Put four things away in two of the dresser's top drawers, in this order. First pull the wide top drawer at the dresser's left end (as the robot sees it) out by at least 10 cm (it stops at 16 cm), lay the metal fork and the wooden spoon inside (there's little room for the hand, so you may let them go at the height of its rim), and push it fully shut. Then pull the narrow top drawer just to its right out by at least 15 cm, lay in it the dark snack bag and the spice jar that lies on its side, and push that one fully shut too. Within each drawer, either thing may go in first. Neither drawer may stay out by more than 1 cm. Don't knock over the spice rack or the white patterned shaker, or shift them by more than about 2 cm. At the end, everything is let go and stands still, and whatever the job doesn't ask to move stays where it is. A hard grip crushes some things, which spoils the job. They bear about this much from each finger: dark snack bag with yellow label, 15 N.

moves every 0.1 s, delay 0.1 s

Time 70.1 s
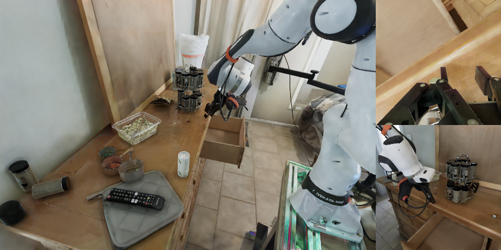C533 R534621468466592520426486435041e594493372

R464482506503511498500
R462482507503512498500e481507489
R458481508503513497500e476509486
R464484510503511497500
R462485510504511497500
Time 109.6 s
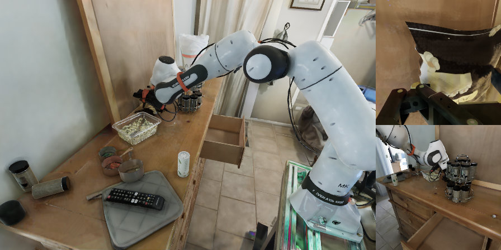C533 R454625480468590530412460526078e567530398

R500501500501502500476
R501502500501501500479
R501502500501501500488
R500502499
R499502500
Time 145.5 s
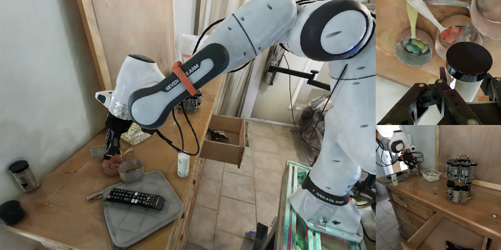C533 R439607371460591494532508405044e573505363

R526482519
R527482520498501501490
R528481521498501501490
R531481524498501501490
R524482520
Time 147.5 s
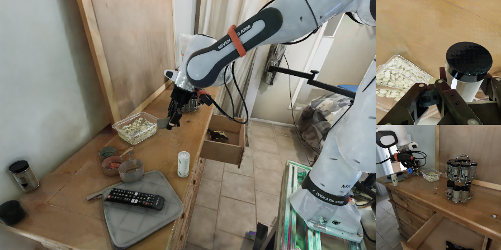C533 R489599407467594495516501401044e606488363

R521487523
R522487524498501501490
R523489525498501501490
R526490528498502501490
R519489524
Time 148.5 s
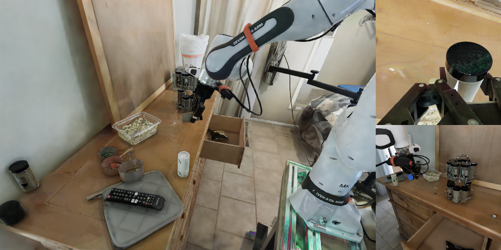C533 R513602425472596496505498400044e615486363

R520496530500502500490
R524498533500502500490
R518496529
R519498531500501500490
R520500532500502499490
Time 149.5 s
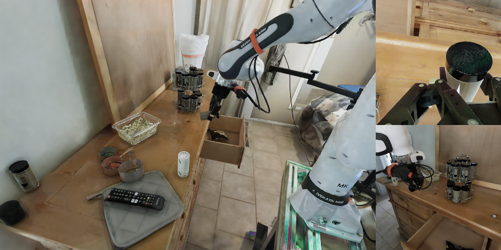C533 R536609443476597497494496400044e617486366

R514509537
R515510540502502499490
R515511543503502499490
R517513547503503499490
R512510543503502499490
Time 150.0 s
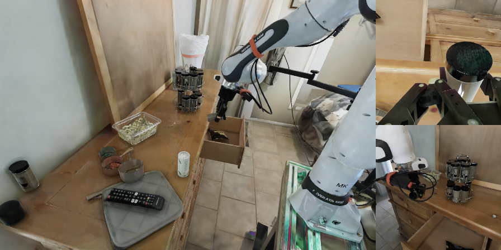C533 R547616451479598498488495401044e615487370

R513511545503502499490
R514511547503502499490
R517513550503502498490
R513510546503502499490
R513513547503502499490
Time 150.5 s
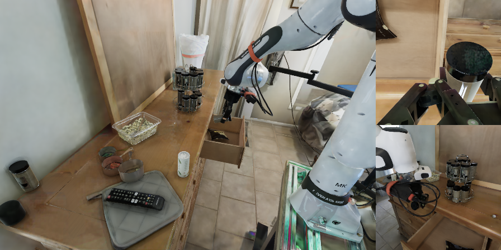C533 R557623460482598500482496402044e612489376

R514515548503502499490
R516518550502503499490
R511515546
R508521544502502500490
R505527543503501500490
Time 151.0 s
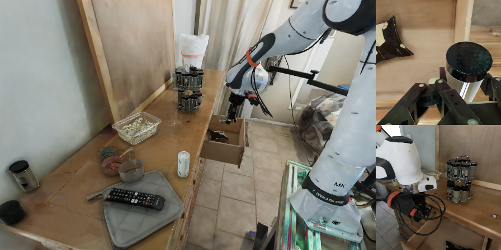C533 R565629468486599500477497403044e609492382

R505533543503501500490
R502528539
R497533536502500501490
R492537533
R488543531502500502490
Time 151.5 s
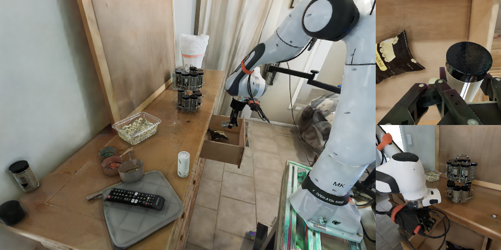C533 R571642474488599501474498403044e603498392

R488536529502499502490
R486539527503499502490
R484541527503499502490
R483545525503499503490
R484538524502498503490
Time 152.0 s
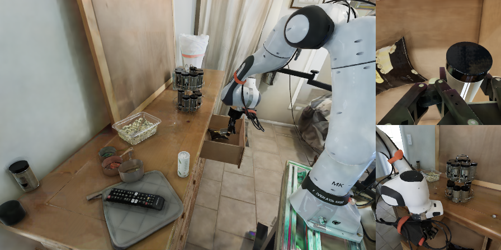C533 R571657476489599501473499404044e598506401

R484540524502498503490
R484542525502499503490
R483542525503499504490
R484535525503499504490
R485532524502499503490
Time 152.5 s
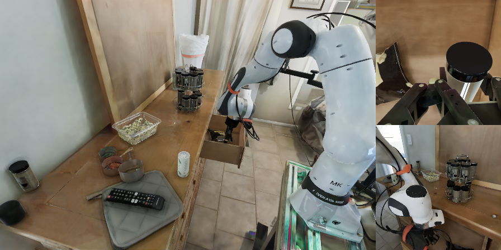C533 R569671476490599501474499403044e594515409

R485527524502499503490
R485524523502499504490
R485521522503499504490
R486518522503499504490
R487513521503500504490
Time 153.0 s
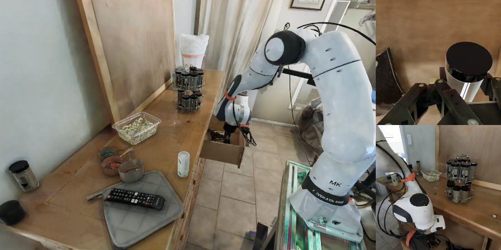C533 R568679477490599501474498403044e593521413

R487511521502500504490
R487511520502500504490
R487512520502499504490
R488513520502499503490
R488512520502499503490
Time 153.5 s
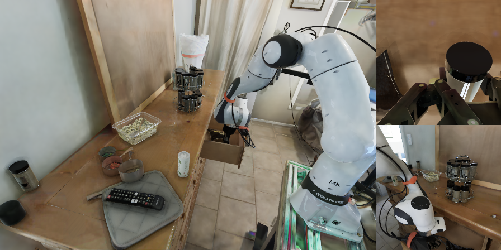C533 R568682477490599501474498403044e593524415

R488509520503499503490
R488507519503499503490
R488505519503499503490
R489504518502499504490
R489503518502500504516
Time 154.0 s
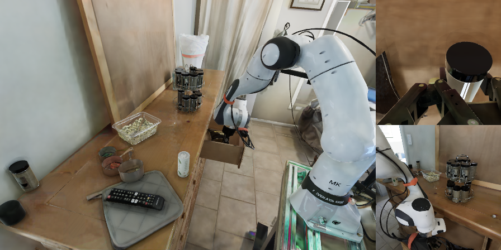C533 R568684477490599501474499403044e593526416

R489503518502500504516
R491503517502500503516
R493502513502500502511
R495502508
R497501503
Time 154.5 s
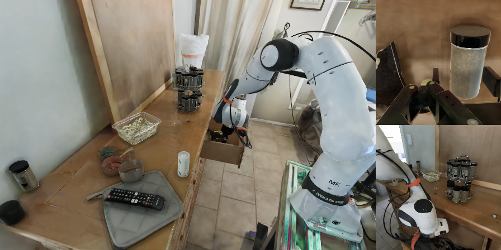C533 R565684482487599503474500403060e593528418

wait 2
R501499499
R501499499
R501499499
R501499499
R501499498
R501499498
R501499498
R501499498
R501499498
R501499498
R501499498
R501499498
hold
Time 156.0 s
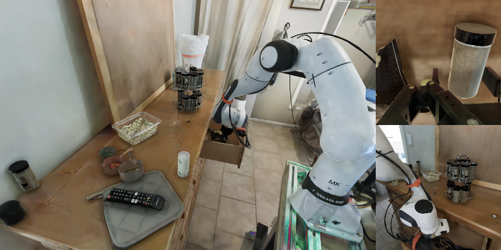C533 R565685482487599504474500403060e593528418

hold
hold
R500498500
R500498500
R500498500
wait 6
R502483499
R504466499
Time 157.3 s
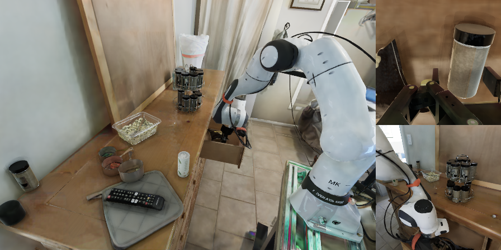C533 R565684482487599504474500403060e593527417

R508443498
R511426495
R517417491
R521415486498500501500
R531437480498500504468
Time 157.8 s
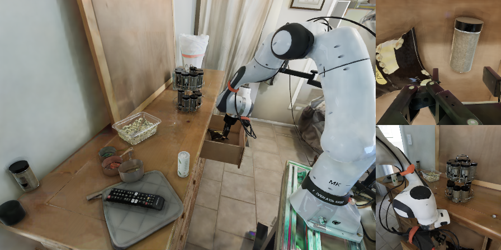C533 R568661484485599505475501403060e599513409

R540459476498501507468
R548479475498500508471
R539491480499500507480
R537496483499499508489
R534496484500499510500
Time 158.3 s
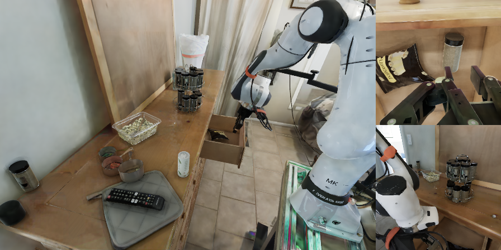C533 R584650477477597504473498404027e611501400

R536496484501499512500
R530496488501499510500
R530502489501499511500
R528509489501499514500
R529516487501499516500
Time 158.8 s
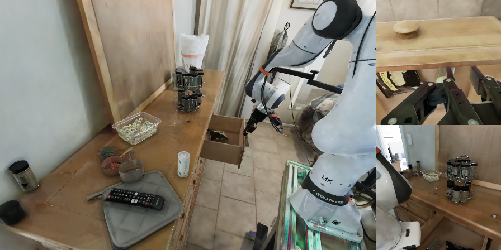C533 R597651471465593506473496404027e621499400

R521529492501499516500
R510540498501500515500
R498550503501499514500
R491543508501499511500
R478539515501499510500
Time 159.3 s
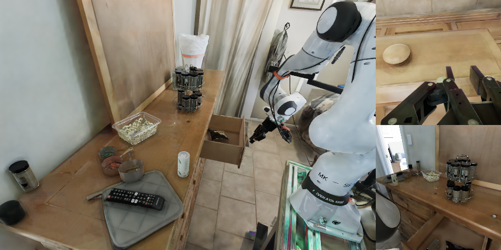C533 R604661465451587506474492404027e629503405

R467535520501500510500
R468527521502500509500
R462521523502500508500
R458516524502501507500
R457511523502501506500
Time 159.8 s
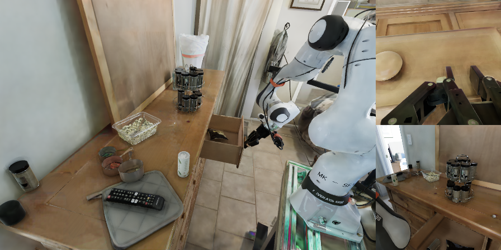C533 R594670467444583507475491404027e631512415

R451510524502500506500
R448510524502500506500
R449511524502500505500
R447512525502500505500
R446512525502501504500
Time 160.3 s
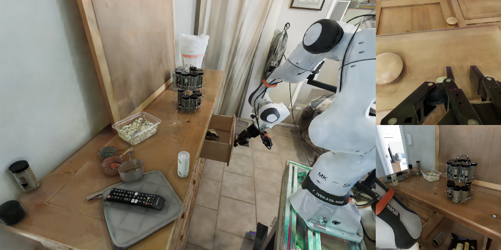C533 R579670471439579508475490404027e628516418

R445513525502501504500
R444513525502501505500
R443513525502501505500
R445513524502501505500
R445513524502501504500
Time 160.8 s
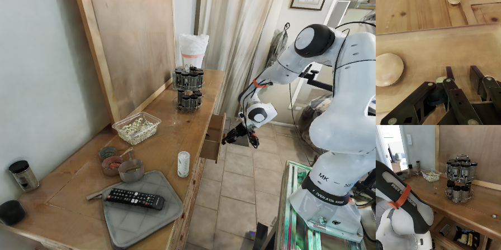C533 R562671476435576509475490404027e623521422

R444513524502501504500
R450513523502501504500
R450513523502501504500
R452513522501501504500
R458513520501502503500
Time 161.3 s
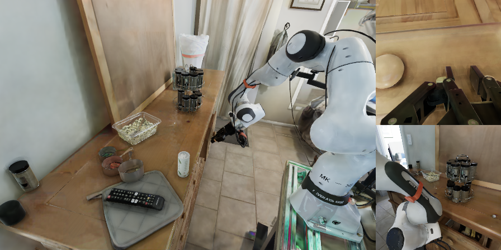C533 R548672480432573510476491403027e618526424

R462512519501502503500
R466512518500502502500
R469511517
R473511516500503501500
R477510514
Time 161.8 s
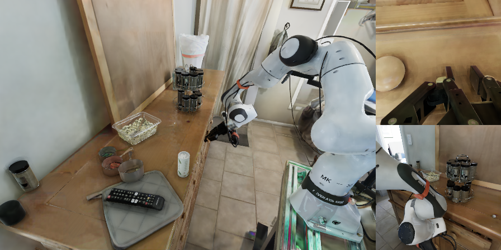C533 R537673483431571510477492403027e614531426

R479509513
R481509513
R481509513e494518507
R481509513
R481508512
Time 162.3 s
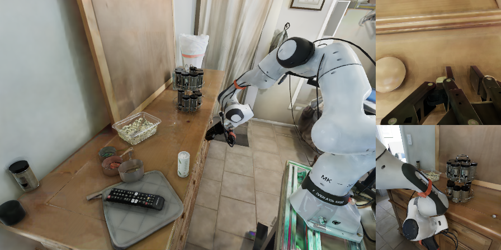C533 R533673484431571511476492403027e612532427

R484508512
R484507511
R484507511
R484507511
R483507511
R483506510
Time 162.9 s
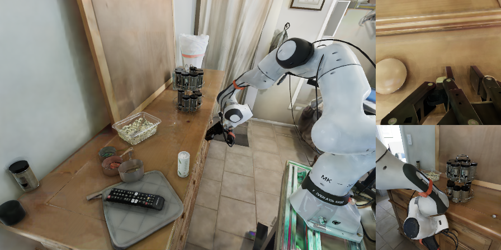C533 R533674485432572512475492403027e612533427

R483505510
R483503509
R483501509500500503500
R483500509500500503500
R483499508500500503500
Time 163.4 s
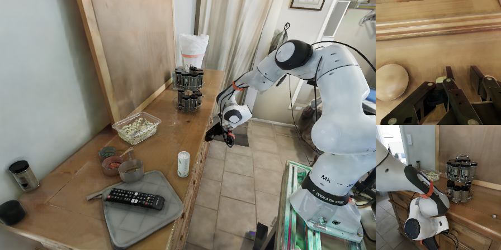C533 R533676485432573512474492404028e611535427

R495486506500500503540
R508473504500500503540
R524455500500500503540
R540440495500500503540
R554430488500500502539
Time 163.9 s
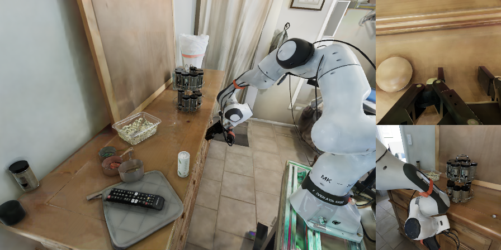C533 R535670487431571512474492404056e614530425

R549444486499500501531
R552445480499499500522
R545455477498499500514
R541460477498499500505
R531471481
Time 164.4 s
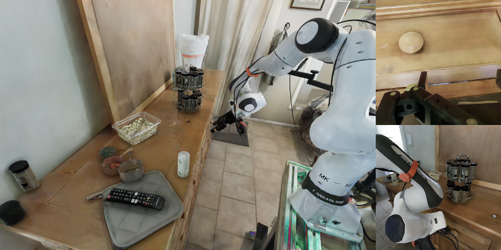C533 R547653486430570513474492404087e620516418

R523481485
R517489487
R514494489
R513495492
R512495495
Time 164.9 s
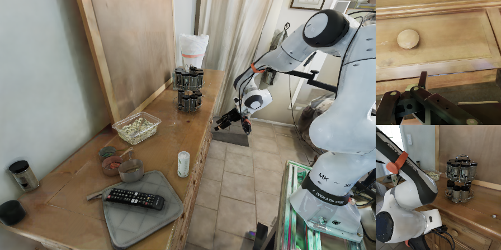C533 R551648482430570512475491404087e622510412

R510495498
R506496499
R502498500
hold
R498501501
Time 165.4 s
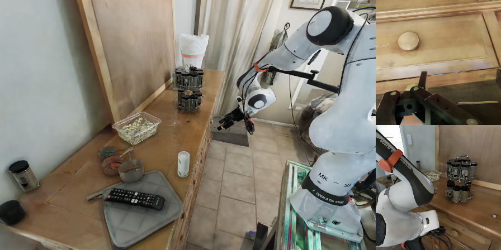C533 R554647481430570512475491404087e623508411

R498502501
R498502501
R498502501
R498502501
R498502501
R498502501
R498502501
R498502501
R499502502
R500502502
R500502502
R500502502
R500501503
R500501503
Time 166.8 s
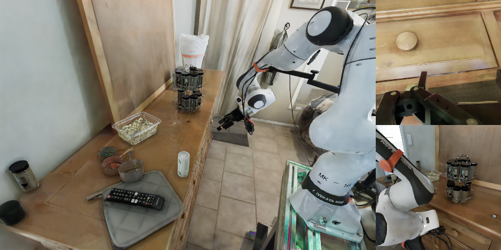C533 R554647481430570511475490404087e623508411

R500500503
hold
hold
hold
hold
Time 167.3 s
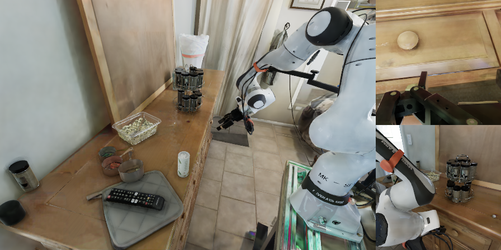C533 R554647482429570512475491404087e623509411

hold
hold
hold
hold
hold
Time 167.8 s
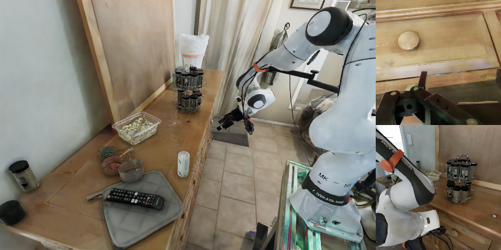C533 R554647482430570512475491404087e623509411

hold
hold
hold
hold
hold
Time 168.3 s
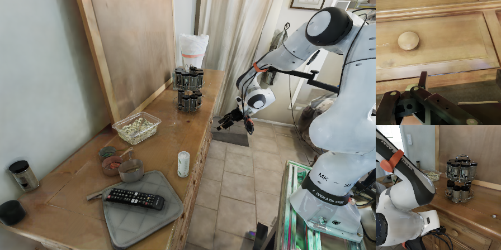C533 R554647482430570512475491404087e623509411

done
